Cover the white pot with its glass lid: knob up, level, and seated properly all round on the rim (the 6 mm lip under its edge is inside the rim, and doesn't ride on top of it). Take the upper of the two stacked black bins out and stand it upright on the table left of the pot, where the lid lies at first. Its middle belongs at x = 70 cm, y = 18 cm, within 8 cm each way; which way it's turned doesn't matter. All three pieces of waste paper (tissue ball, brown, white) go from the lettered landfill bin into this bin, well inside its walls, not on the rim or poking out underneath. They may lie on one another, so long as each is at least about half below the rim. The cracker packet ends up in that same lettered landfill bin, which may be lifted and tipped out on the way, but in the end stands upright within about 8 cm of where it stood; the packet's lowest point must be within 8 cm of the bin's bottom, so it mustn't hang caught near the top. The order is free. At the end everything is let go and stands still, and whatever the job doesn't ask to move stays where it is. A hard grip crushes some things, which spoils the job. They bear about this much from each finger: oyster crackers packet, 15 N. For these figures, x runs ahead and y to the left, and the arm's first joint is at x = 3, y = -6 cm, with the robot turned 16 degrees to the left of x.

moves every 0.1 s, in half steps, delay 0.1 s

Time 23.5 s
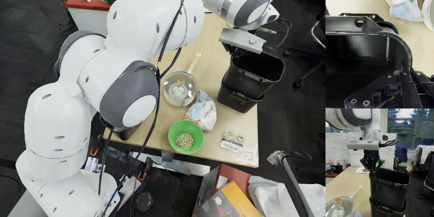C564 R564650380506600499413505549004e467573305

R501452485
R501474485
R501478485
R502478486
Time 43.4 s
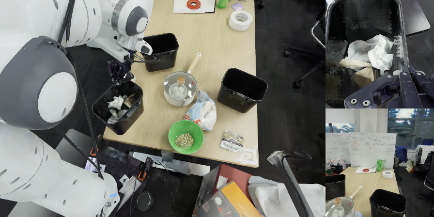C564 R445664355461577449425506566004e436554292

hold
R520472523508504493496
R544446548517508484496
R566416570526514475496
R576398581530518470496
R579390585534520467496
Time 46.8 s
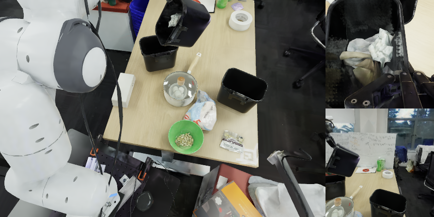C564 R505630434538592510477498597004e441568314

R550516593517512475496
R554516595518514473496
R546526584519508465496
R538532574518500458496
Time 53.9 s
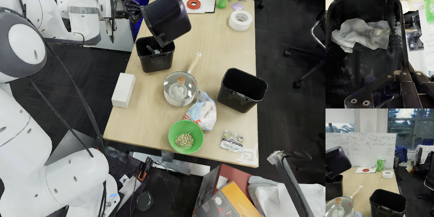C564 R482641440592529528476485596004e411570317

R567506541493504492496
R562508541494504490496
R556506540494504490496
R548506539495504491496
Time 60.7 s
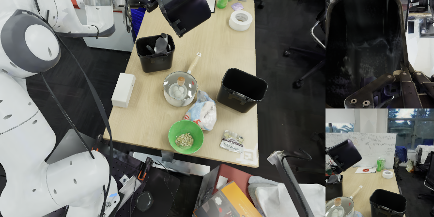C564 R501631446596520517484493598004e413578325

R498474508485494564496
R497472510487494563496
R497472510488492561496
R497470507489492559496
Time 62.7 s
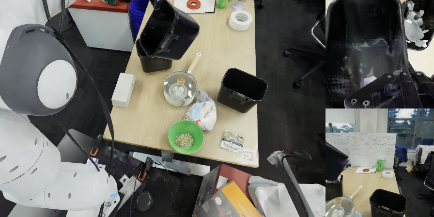C564 R490623410521598501461507592004e434556297

R435516418491480538496
R431520418492478540496
R436520429493482537496
R436526431491484533496
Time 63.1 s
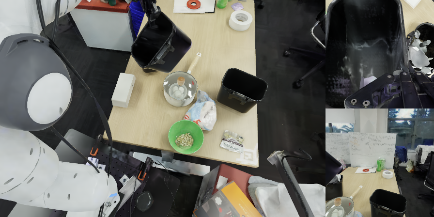C564 R485626400507600496453507588004e434554292

R432532429490484531496
R427538427487484531496
R440526444492488525496
R441530447493490523496
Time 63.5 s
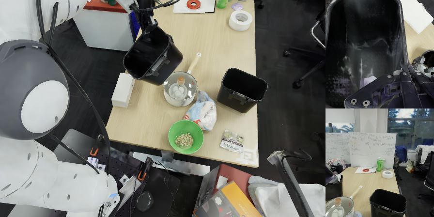C564 R478632389493599486445508583004e434553289

R439536448490488524496
R430546442487488527496
R440536453491490522496
R441542456491492522496
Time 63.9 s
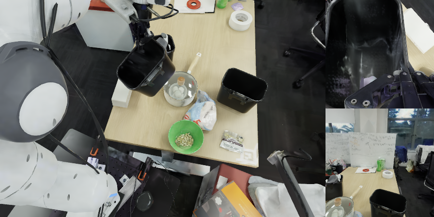C564 R472639381485596477440509580004e434553288

R439546455490490524496
R432554452490490526496
R444544464491492522496
R444548464491492522496
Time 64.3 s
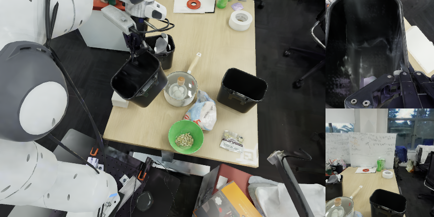C564 R465647374479593470435510576004e434553289

R442550463489492523496
R436558458485492526496
R447546468490494522496
R447550468489492523496
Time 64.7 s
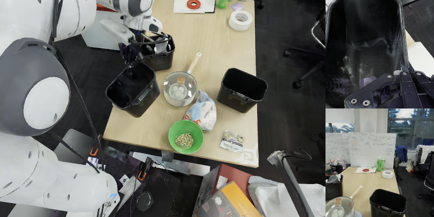C564 R459655368473588461431510572004e434554291

R445554467488492525496
R439560461484492528496
R450548471489494523496
R454556476493496519496
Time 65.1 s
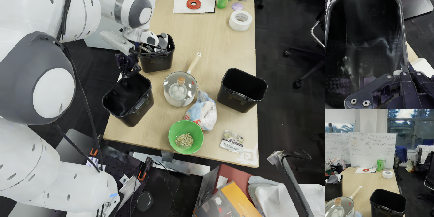C564 R453664362468582453426510567004e434555295

R459562480498500514496
R460568483498500513496
R465560490502502510496
R470556497503504508496
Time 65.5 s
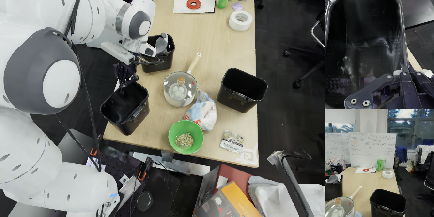C564 R450673357465577447424509564004e435557299

R475548501505504507496
R478542505506504505496
R479538506506504505496
R479532506506506505496
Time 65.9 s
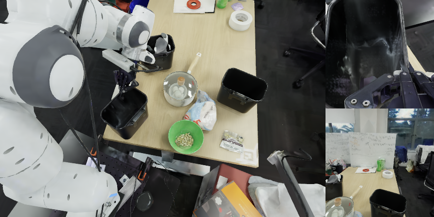C564 R448680356465577446423509564004e435559302

R480526508506506505496
R480522508506506505496
R482522509506504505496
R482522509507504503496
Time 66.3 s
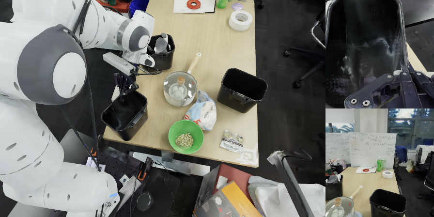C564 R448684355464577446423509564004e435559303

R482522509507506503496
R482516509506506505496
R482508509506506505496
R484504510506506505496
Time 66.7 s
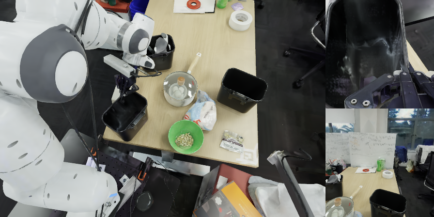C564 R448686355465577447423509564004e435560304

R484504510506506505496
R484504510506506505496
R484504510506506505496
R485504508505504504496
R488504506
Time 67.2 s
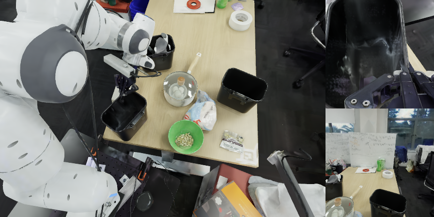C564 R447686356463577448424507565004e436560304

R492504503
R495504502
R496504500
R498504499
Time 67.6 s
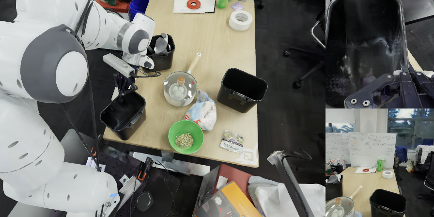C564 R446686357462577449425506566004e436560304

R499504497
R499504497
R499504497
R500504500
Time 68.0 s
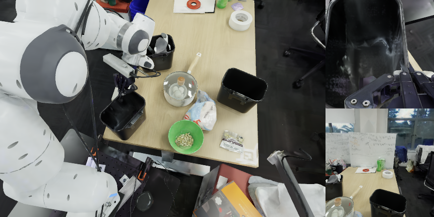C564 R446686357462577449425506565004e436560304

R500504500
R500504500
R500504500
R500504500
R500504500501500498536
R500504500501500498536
R501504498501500498535
R502496496498500499525
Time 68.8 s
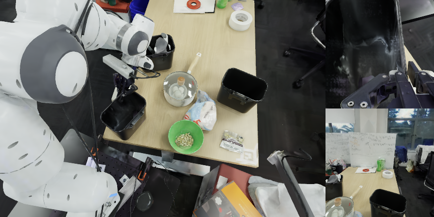C564 R445688357462578450425505565019e436560304

R505492498498500499516
R506490501498500499507
R506490501
R506490501
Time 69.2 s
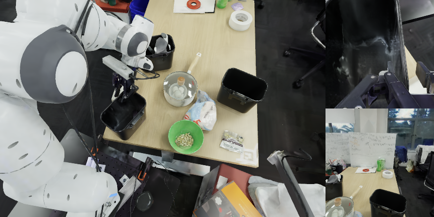C564 R445688357462578450425505565040e436560304

R504490500
R505492498
R504492497
R503494495
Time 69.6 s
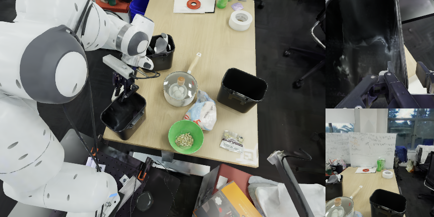C564 R445688357462578450425505566040e436560304

R502498496
R518468518
R534438539
R548420566502496496500
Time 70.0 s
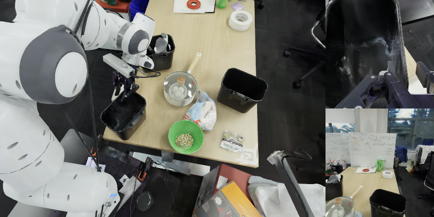C564 R446685357461577450425505565040e436560304

R556416582504492495500
R549438586512480490500
R541464584516470485500
R533490583519460483500
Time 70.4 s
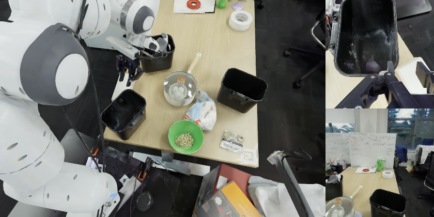C564 R454672368466581452422504562040e436560304

R525506586520454481500
R526514593525452481500
R526518597525452481500
R528516598527452482500
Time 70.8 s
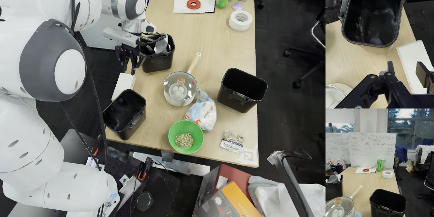C564 R458668379484588456412507546040e434560305

R530514599526452484500
R530512599526452484500
R529512601527452482500
R527512600527452482500
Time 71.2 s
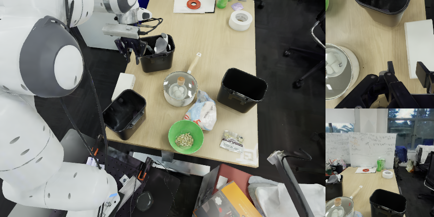C564 R463667392501594466404511527040e433561306

R525512601527450482500
R523512600527450482500
R522512597526452484500
R513516571517464488500
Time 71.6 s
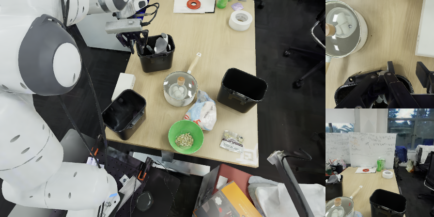C564 R468665405516597482402518508040e432561306

R510516562516466490500
R509516560516468490500
R507516559516468490500
R502518547512472493500
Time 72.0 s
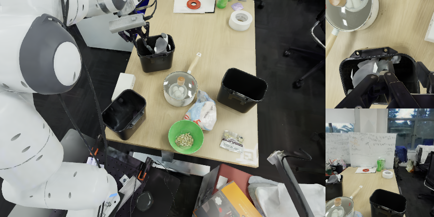C564 R471664414524597493403524495040e431561307

R499520539510476494500
R496522536507478495500
R495522533507480495500
R495522533507480495500
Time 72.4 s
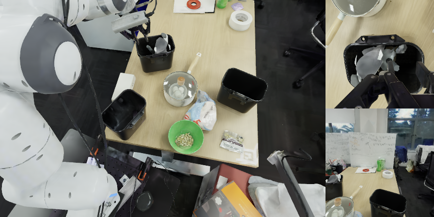C564 R473663418528596499405528488040e431561307

R496522531509480495500
R494520530509482495500
R492520525506484496500
R493522519504486497500
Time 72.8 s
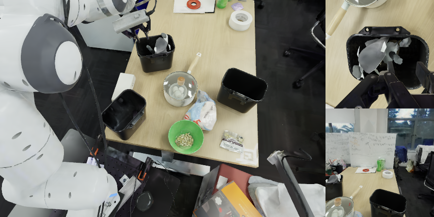C564 R473663421530595504406530485040e431562308

R491522514503488499500
R489522513503490499500
R490522511503492499500
R490522511503492499500
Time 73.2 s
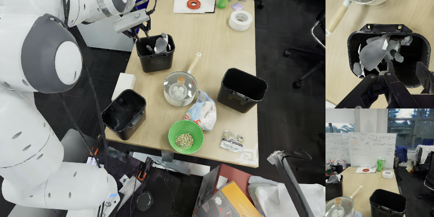C564 R474663422531595505407531483040e431562308

R491520509502492501500
R493514505
R496506503
hold
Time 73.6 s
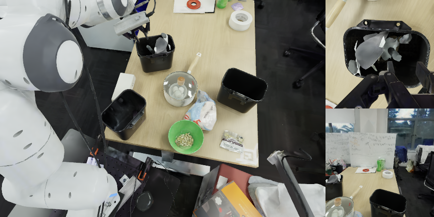C564 R472666424531595507407532480040e431562309

hold
hold
hold
hold
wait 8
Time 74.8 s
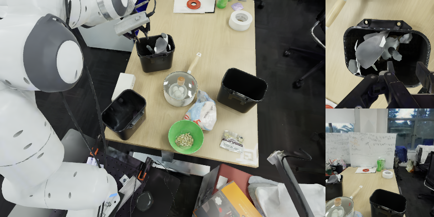C564 R473666424531595508407532479040e431562308

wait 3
R500506500504516502500
R502508501510530503500
R502512501515544505500
R504516502519550507500
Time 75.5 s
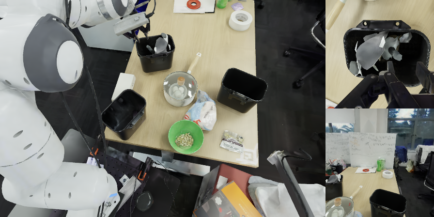C564 R473666424531595508406531484040e431562308

R505518503522552506500
R506520501522554506500
R504522502522554506500
R501522503522554506500
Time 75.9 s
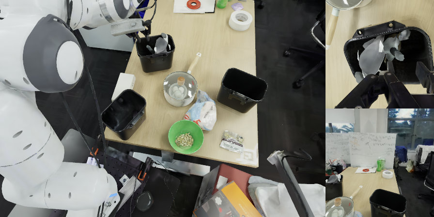C564 R474667424530595510405528512040e432562308

R501520503522554506500
R501520503522554506500
R503520504522554506500
R503522504522554506500
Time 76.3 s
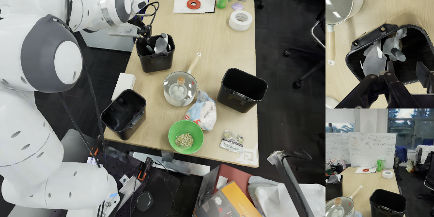C564 R475669424529595512411523538040e431562308

R502522505522554506500
R502522505522554506500
R502522505522554506500
R502524505522554506500
